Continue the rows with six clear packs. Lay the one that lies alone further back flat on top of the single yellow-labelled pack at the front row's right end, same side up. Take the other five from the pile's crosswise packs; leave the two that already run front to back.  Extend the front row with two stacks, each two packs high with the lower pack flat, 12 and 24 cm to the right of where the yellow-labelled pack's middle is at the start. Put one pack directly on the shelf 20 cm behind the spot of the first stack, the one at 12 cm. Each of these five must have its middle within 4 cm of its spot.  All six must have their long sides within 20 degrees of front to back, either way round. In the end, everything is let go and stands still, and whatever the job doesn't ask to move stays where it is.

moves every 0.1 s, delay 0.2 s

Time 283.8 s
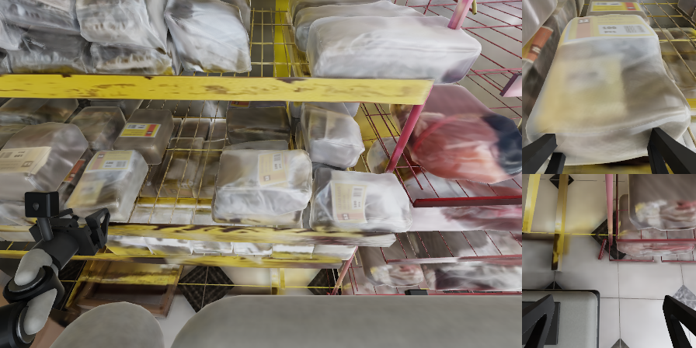C547 R586683295500579562600500500089e606582214 L410615333503528596600499497060e449597207

L500505500
L500505500e510507505
L501505500e513508507
L500502499500499501514
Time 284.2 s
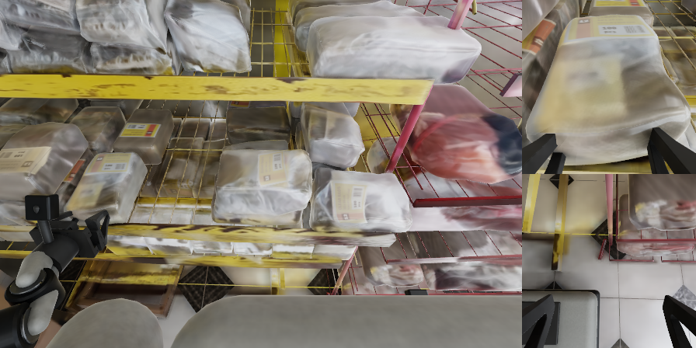C547 R586683295500579562600500500089e606582214 L410617333504529596600500496060e451599208

L500500497499500501510
L501500498499500501521
L501503497498500500513e506502501
L500504496498500500508e506502501
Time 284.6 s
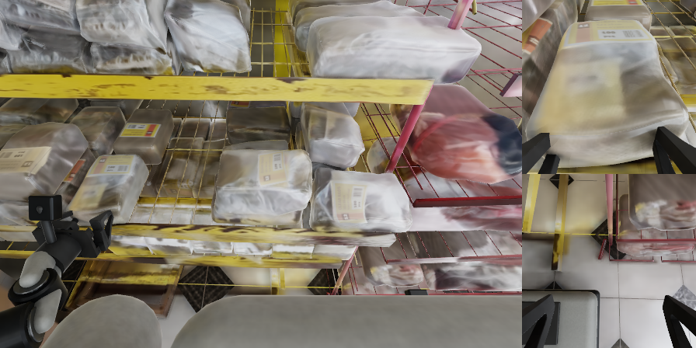C547 R586683295500579562600500500089e606582214 L411616333504528596600500496073e454601210

L499505496
L499505497
L498505497
L499504497
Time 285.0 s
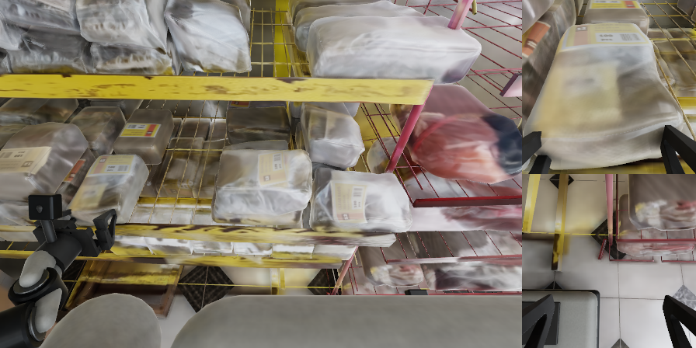C547 R586683295500579562600500500089e606582214 L411616333505527596600499496080e455601210

L499503497
L499502498
L500502499
hold
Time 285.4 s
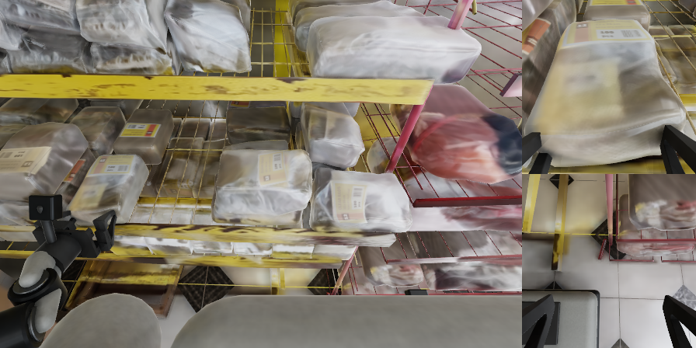C547 R586683295500579562600500500089e606582214 L411617333504528596600500496080e455601210

hold
L500498494
L500495489
L501489480500501501500
L505485476500503500500e521499489
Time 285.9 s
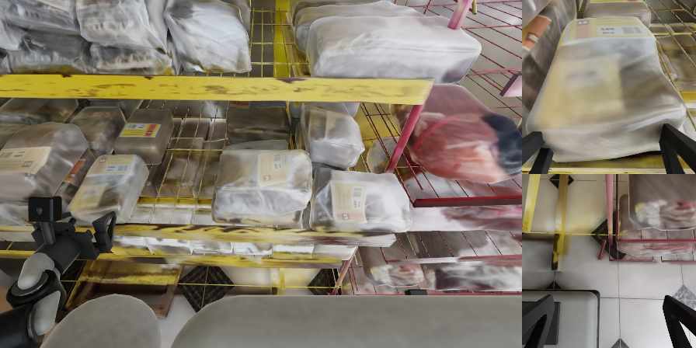C547 R586683295500579562600500500089e606582214 L410616330504529596600501496080e457601209

L510484482499508500500e516500494
L515484491498512500500
L520482501498517501505
L525481508498520501505
